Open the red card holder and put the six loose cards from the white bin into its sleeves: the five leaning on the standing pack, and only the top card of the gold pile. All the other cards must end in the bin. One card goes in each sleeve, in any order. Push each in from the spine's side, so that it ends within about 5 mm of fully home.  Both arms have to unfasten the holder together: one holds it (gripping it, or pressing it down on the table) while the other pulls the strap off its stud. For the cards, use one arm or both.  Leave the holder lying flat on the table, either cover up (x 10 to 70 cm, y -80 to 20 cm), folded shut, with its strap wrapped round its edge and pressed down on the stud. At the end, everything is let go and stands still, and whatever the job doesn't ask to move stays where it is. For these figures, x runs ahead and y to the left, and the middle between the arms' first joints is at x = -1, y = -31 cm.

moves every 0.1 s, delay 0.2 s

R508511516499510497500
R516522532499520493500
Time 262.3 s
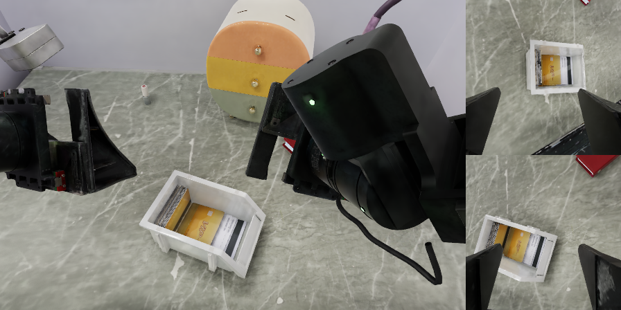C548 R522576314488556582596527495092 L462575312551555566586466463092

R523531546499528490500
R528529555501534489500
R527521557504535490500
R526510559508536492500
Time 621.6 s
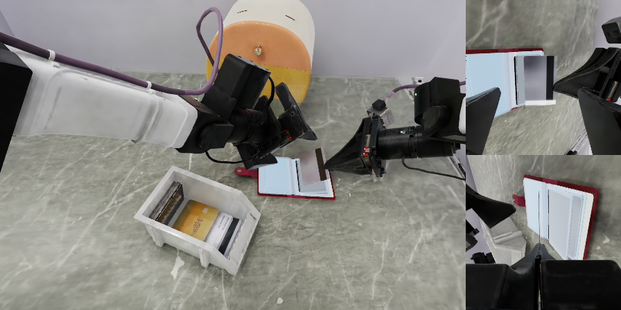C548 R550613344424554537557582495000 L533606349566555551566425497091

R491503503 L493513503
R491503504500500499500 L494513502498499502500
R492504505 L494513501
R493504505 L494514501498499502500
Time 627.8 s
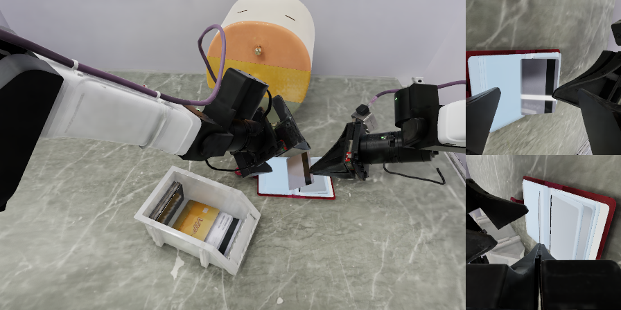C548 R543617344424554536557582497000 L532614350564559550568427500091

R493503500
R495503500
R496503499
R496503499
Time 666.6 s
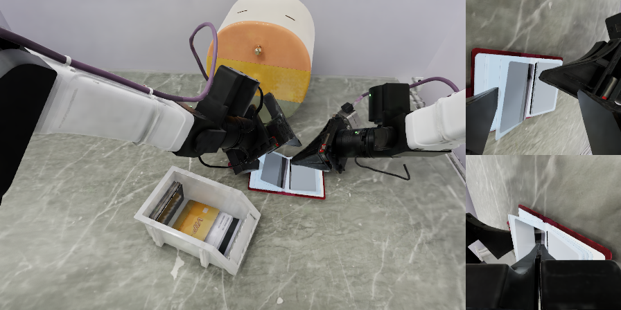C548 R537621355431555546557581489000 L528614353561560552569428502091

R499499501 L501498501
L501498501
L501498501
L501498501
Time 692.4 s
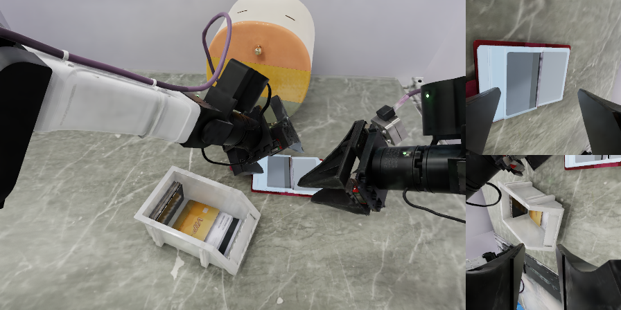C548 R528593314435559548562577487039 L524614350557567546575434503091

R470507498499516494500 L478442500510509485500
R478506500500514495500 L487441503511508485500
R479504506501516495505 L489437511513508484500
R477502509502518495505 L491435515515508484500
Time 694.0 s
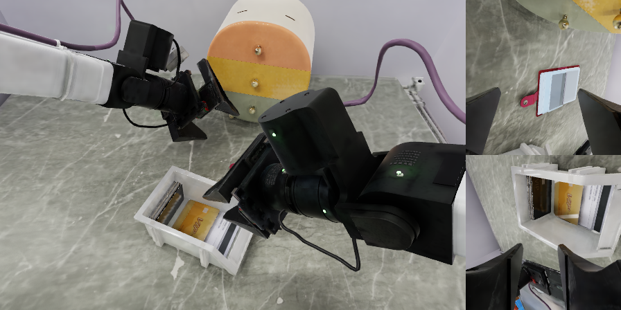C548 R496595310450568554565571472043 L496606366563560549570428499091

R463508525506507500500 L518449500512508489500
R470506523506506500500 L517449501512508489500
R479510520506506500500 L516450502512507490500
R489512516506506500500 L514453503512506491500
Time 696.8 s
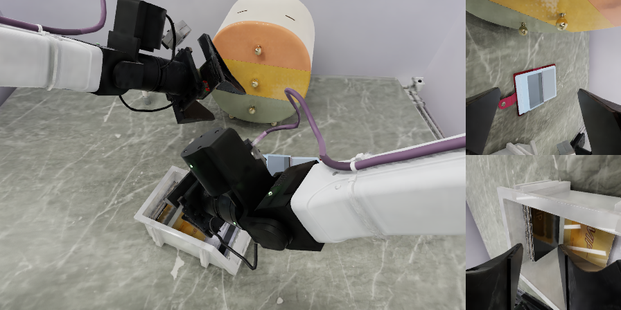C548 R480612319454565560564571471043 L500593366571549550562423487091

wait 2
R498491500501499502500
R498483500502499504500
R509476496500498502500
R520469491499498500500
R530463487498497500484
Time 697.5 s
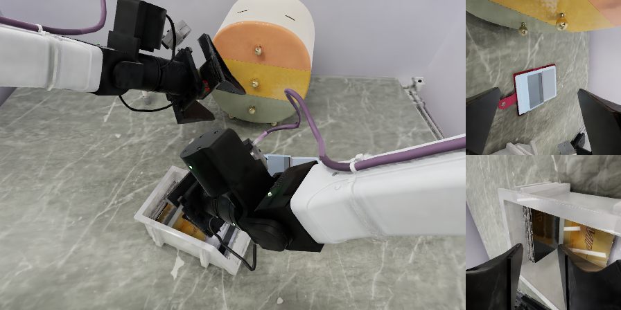C548 R480611319454565560564572471043 L500593366571549550562423487091

R537464482497496500484
R534480484496496499488
R537489481497496499471
R537492479498495501472
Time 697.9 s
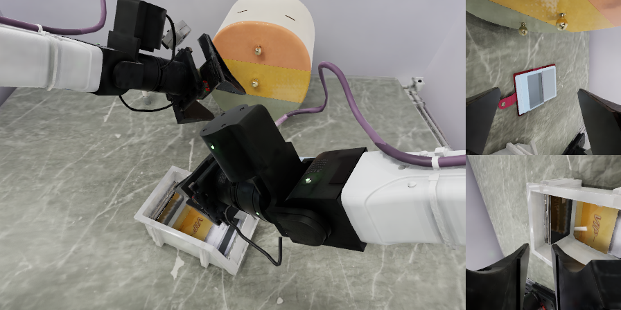C548 R487597317451562562560575472028 L500593366571549550562423487091

R542489476499495503482
R544486478500496504500
R544488479501496503500
R545496479500495501500
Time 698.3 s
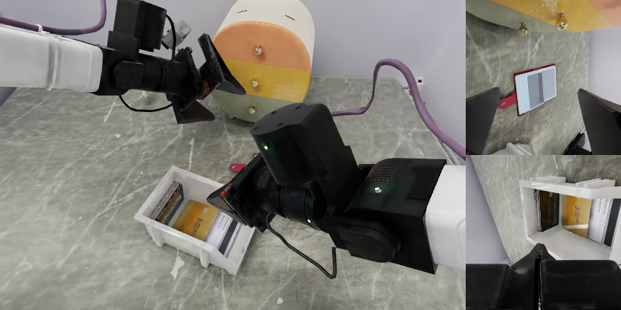C548 R499593312449559562557578473000 L500593366571549550562423487091

R533504482498495499500
R532508492497493498500
R532511501497490498500
R539513506497489498500
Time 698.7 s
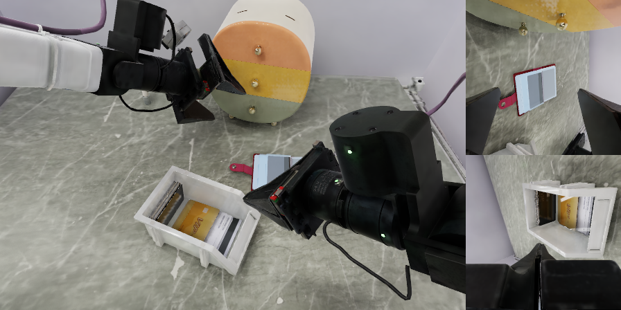C548 R510589309447555564553581474000 L500593366571549550562423487091

R536512512498487499500
R526509514499483500500
R519509518500481501500
R508503512502483502500
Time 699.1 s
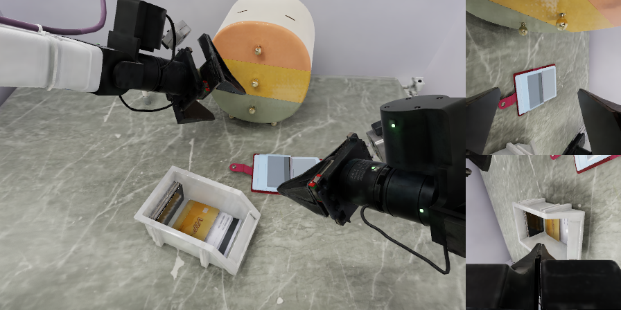C548 R525593317449558563554579471000 L500593366571549550562423487091

R506493518505483504500
R507483524509483505500
R513484535509484506500
R511487528508487504500
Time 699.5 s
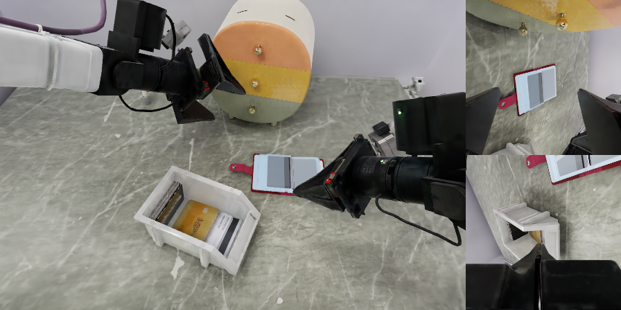C548 R531599322444563554558576471000 L500593366571549550562423487091

R509489524508486504500
R510489525508485504500
R516490533507485505500
R515491526506488504500
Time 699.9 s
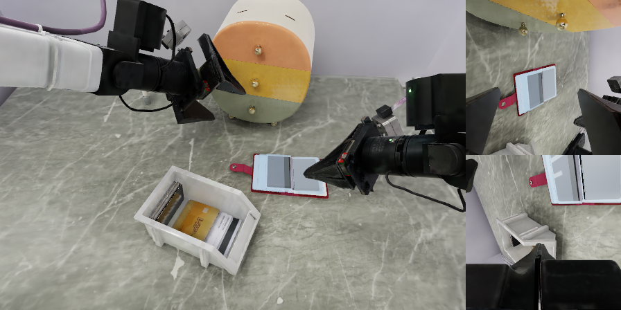C548 R536600331440561552558578476000 L500593366571549550562423487091

R514492522505487504500 L512502492499499500500
R513493520504487505500 L523505484498499500500
R517494528503486505500 L533508477497498501500
R515495520502489505500 L526509479496498501500
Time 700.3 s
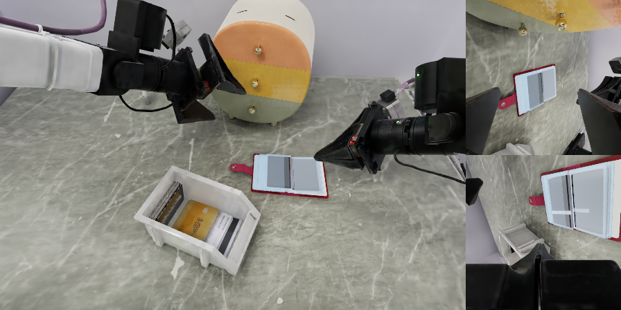C548 R543601342437559550559578482000 L502593366571549550562423486091

R514498518502488505500 L524513479495496502500
R512500517503487506500 L522514481494494502500
R514502523503486507500 L525516479493493502500
R502511509503489509500 L527524479494494502488
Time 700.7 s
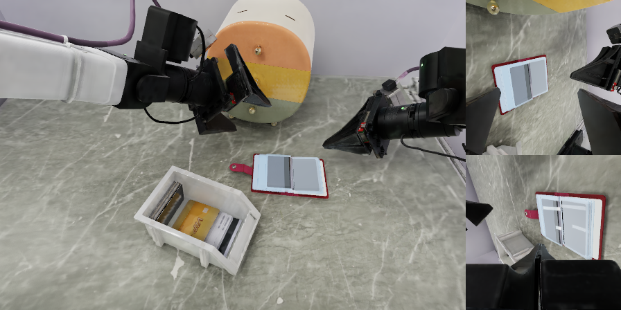C548 R549604351434559547560579485000 L512594359572550548563423487091

R489517491502492511500 L527533481494495502488
R481512481503493511500 L516535490495494502491
R476512480503494511500 L508538497495494502490
R476507486504495511500 L503535499496494502490
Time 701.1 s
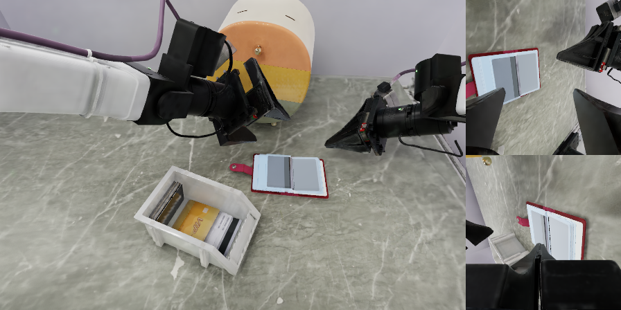C548 R551612353430557543558581487000 L522598352571552547563423488080

R477506488504496510500 L503528500497495501493
R480504489503496510500 L503524499498497501500
R484501493503496509500 L503522498498497501500
R486500495503496509500 L502522497498497501500
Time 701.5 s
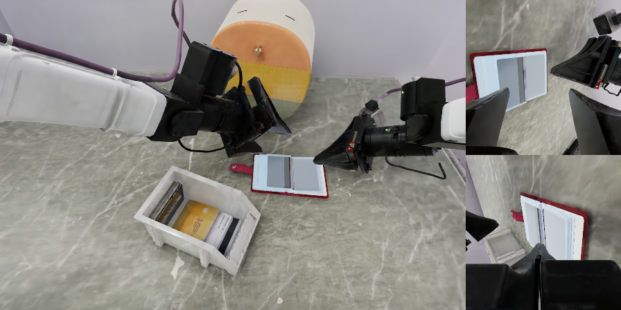C548 R546617350428554544555583489000 L524604352570553549564424491070

R486500495502496509500 L501522497497497501500
R486501494501496508500 L501522496497498502500
R486500493500496508500 L500521496496498502500
R487499494501496508500 L499520496497498502500
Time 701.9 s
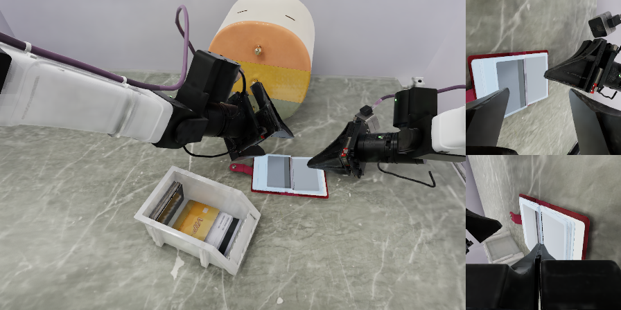C548 R544620350427551545553584490000 L525606352570552549564423491070

R488500494500496508500 L500519496497498502500
R488500493500495508500 L500519496497498501500
R490498493500495507500 L499519496497498502500
R491496492500495506500 L498517496497498502500
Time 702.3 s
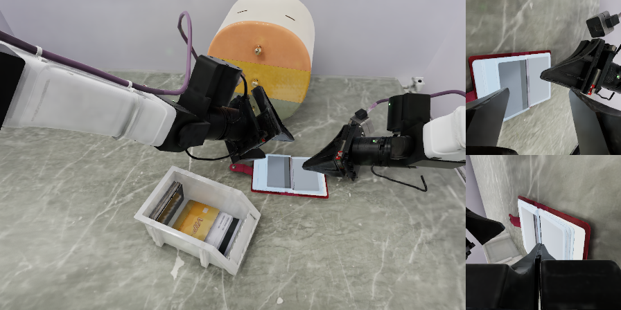C548 R542622351426549546551585491000 L526608352570552549564424491070

R492494491500495506500 L498515495497498502500
R493494491499495506500 L498514495497498502500
R493494490499495506500 L498514495497498502500
R493494490499495506500 L497515495497498502500
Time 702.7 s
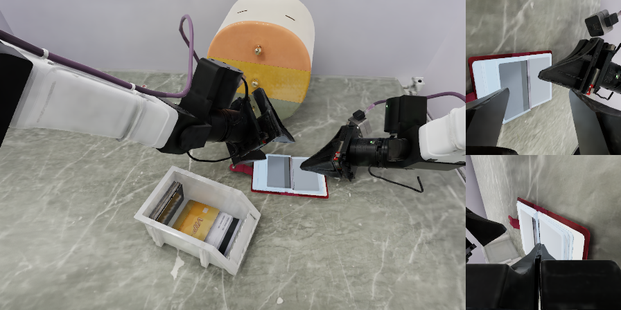C548 R542622351426549546551586492000 L526609352570552549564423491070

R494495491499496505500 L497514496497498502500
R495496493499497504500 L498511497497498501500
R497497496500498503500 L499505499
R498498498
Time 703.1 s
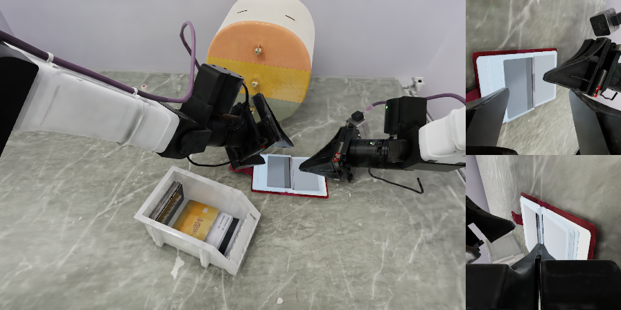C548 R540621349423546543548588492000 L525612351568554549565424493070

L500498501
L500498500
L500498500
L500498500
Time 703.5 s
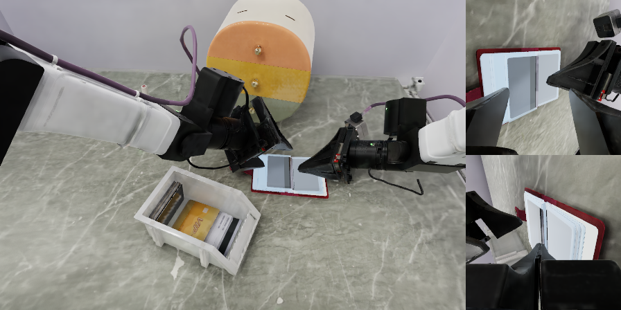C548 R540620349421544542546589493000 L525613351568555549565424495070

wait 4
L500498501
R499501500 L500500501
R497502499499499499500 L500502500
R495502498 L499505500500500501500
R494502498499498499500 L499507500
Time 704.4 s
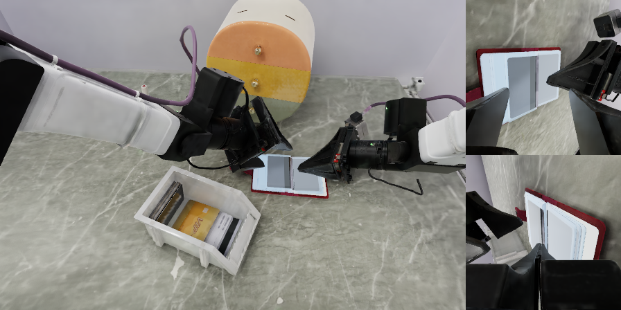C548 R539620349421544542546589493000 L525613351568555549565424495070

R494503498 L499509500499500502500
R495503498499498499500 L499510500
R497503499 L499510499
R499503500 L499510499
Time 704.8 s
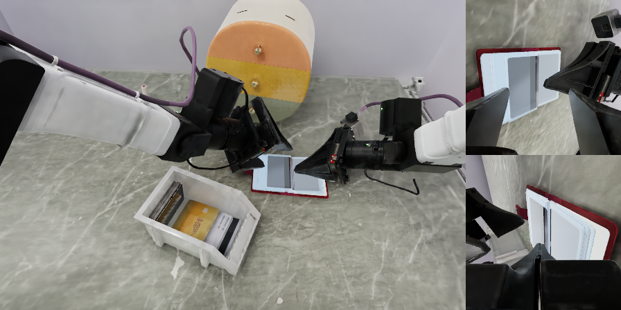C548 R537620348420544540546589495000 L525613351568555549565424495070

R500503500 L500508499
R501502500 L500508499
R501502501 L500507500
L500508499
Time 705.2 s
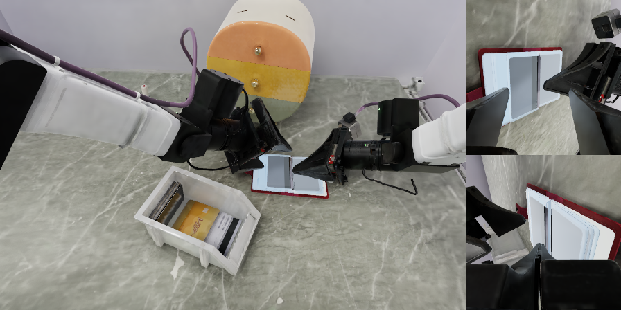C548 R537621347420544540546589494000 L525614351568555549565424495070

R501500502 L500507499
R501499503 L500504500
R501498504
R500498504
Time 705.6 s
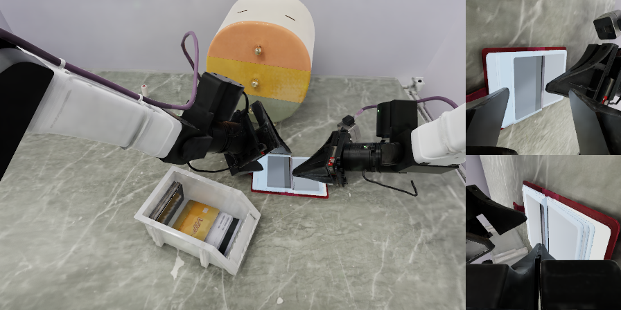C548 R537622347420545539546588493000 L525616351567556548566425496070

R500498503
hold
hold
hold
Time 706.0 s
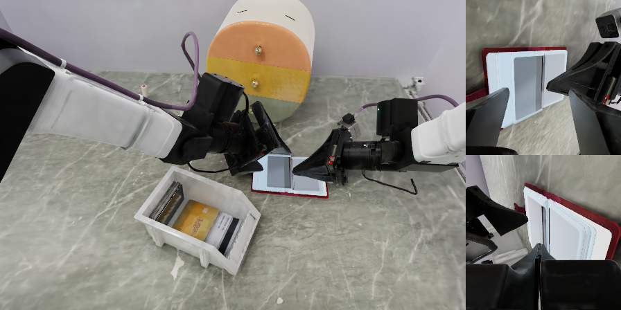C548 R537621347420545539547588494000 L525616351567556548566425495070

R499500500
R498500500
R498500499
R499501499
R499501499500500501500
R500502499
R500503499499500501500
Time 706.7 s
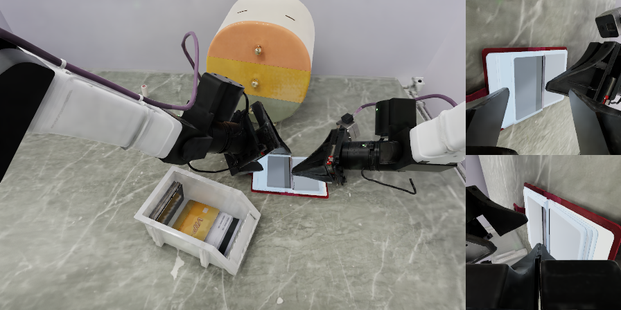C548 R536622347420546539547588494000 L525616351567556548566425495070

R500503498
R500503498
R500502499
R500502499
R500502499
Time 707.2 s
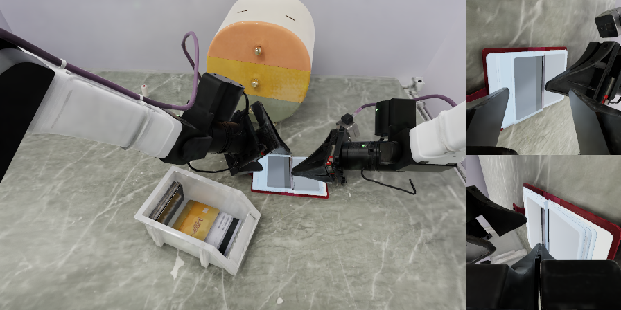C548 R536622347420546539547588494000 L525616351567556548566425495070

hold
hold
hold
hold
hold
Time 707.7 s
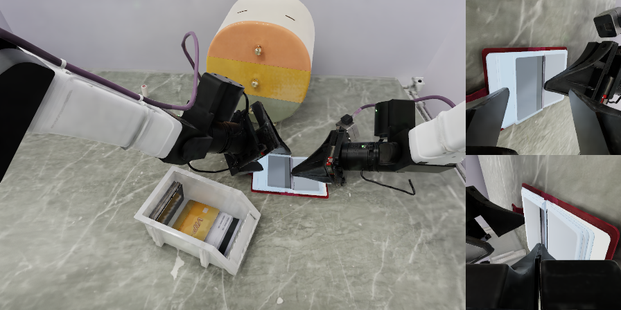C548 R536622347420546539547588494000 L525616351567556548566425495070

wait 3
R500500498
R500501498
R500501498498500500500
R500502498
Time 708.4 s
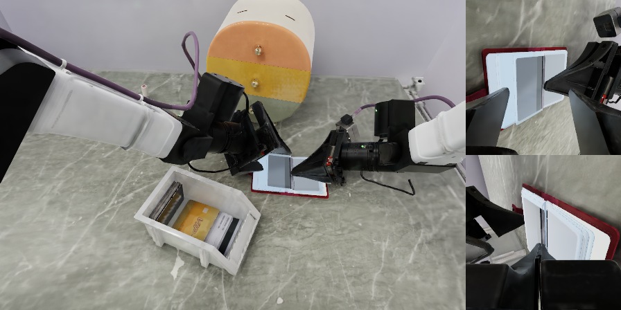C548 R536622347420545539547588494000 L525616351567556548566425495070

R500502498
R500502498
R500502498
R500502498
R500502498
R500502498
R500501498
R500501499
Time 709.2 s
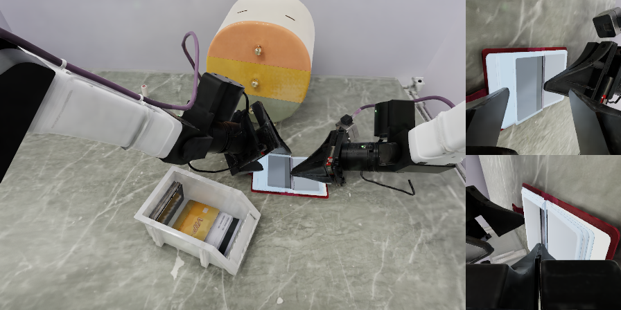C548 R536622347420545539547588493000 L525616351567556548566425495070

hold
hold
hold
R500501500
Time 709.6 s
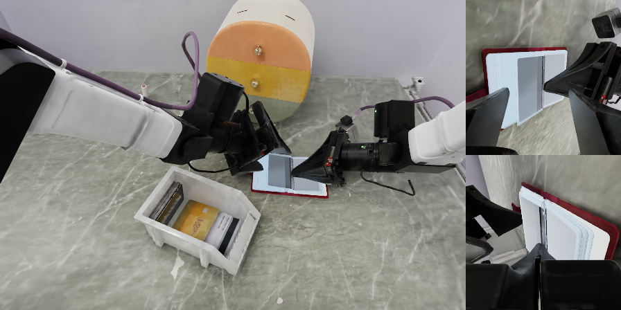C548 R536623347419545538546588493000 L525616351567556548566425495070

R500502500
R500502500
R500502500
R500503499
R500503499
R500503499
R501503499
R501503500
R501503500
R501503500
R501503500
R501503500
R501503500
R501503500
R501503500
R501502500
R501502500
R501502499
R501502499 L502499498499501500500
R501502499 L503500496
L504500495
R501502499 L506500494500502500500
L507500492
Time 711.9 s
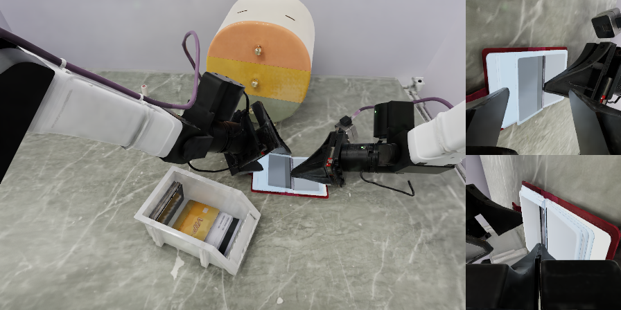C548 R536623347419545538546589493000 L525616351567557548566425495070

R501502499 L508499491
L509499492500502500500
L508498493500502499500
L508497494
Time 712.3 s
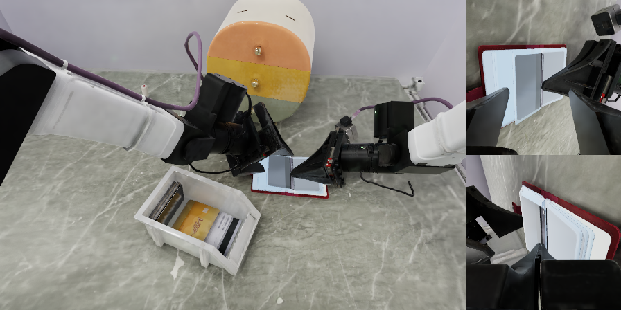C548 R536623347419545538546589494000 L526616349567557547567426494070

L508496495501502499500
L509494496
L509493496501502498500
L510492497501502498500
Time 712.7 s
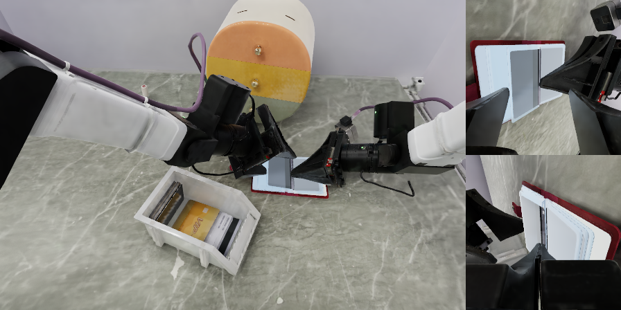C548 R536623347419545538546589494000 L527616348568557547567426494070

L511491496502502497500
L511490497502502497500
L512489497502503497500
L512489497502503496500
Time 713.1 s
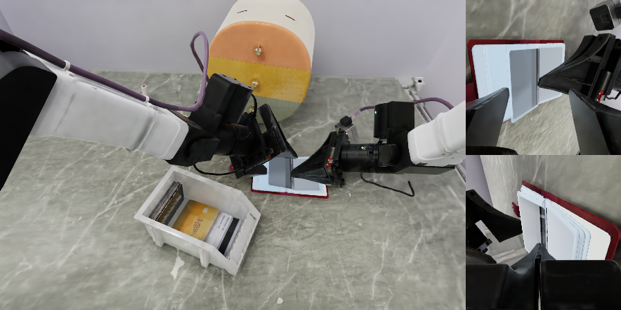C548 R536623347419545538546589493000 L528616348567557547567426494070

L512489497502503496500
L512489497502503496500
L512489497502503496500
L512489497502503496500
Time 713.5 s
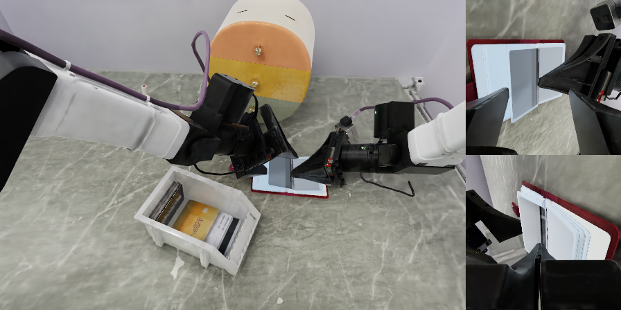C548 R536623347419545538546589493000 L528616348567558546568426494070

L511489497502503496500
L511489497502502496500
L510489497502502496500
L510490497502502496500
L509490497502502496500
L509490498502502496500
L508490498502502496500
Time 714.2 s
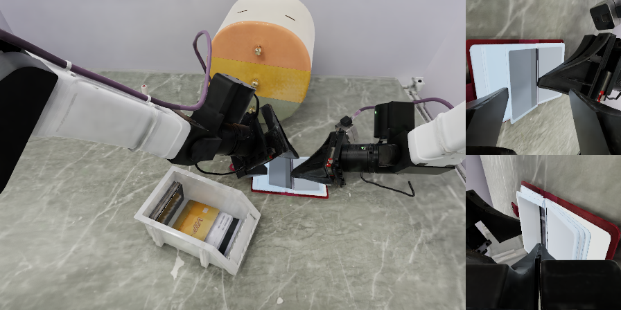C548 R536623347419545538546589493000 L529616348567558546568427493071

L506492499502501496500
L502494501
R498501500 L496499503
R498502500 L492503504
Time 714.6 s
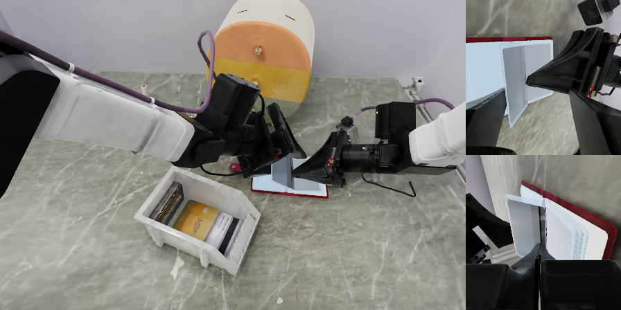C548 R536623347419544538545589493000 L533612346572553546564424489071

R498502500 L490506504498498503500
R498501500 L490507504498498503500
R498501500 L491507503498498503500
R498501500 L492507501498498503500
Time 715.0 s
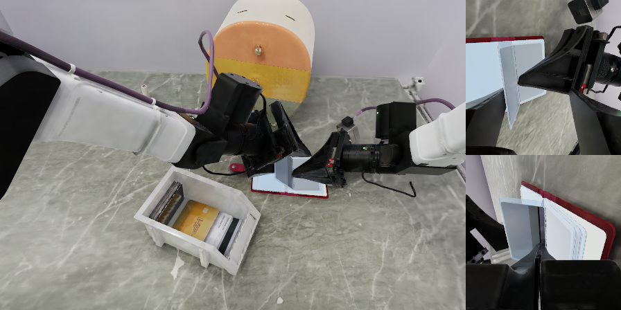C548 R537623347419544538545589493000 L534612346573552545562423488071

R498501500 L492507501498498503500
R498501500 L493507501498498503500
R498501500 L493506501498498503500
R498501500 L494505501499499502500
R498501500 L495503501
R497501500 L497502501
R498501500 L498501500
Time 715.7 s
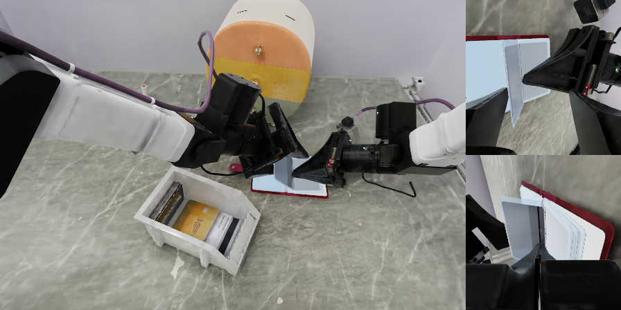C548 R537623347419544538545589493000 L532613346571554545564424490071

R498501500
R498501500
R498501500
R502498502500501499500
R507496505501502499500
R520488502501503494514 L502498501500498501500
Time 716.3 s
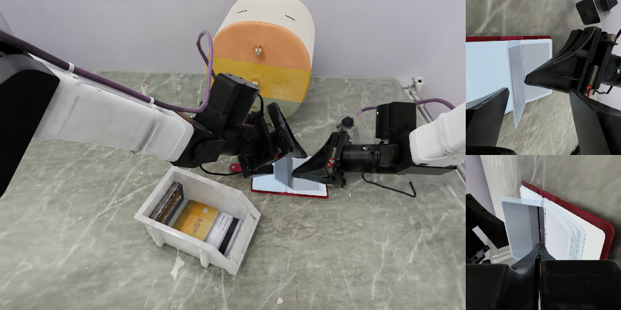C548 R537623347419545538545589493000 L532613346571554545564424490071

R531480500502503490506 L504496502500497501500
R530477500503502489505 L505496502500497501500
R534472495504502488512 L507493502500497500500
R529461492505500491517 L509490502500496499500
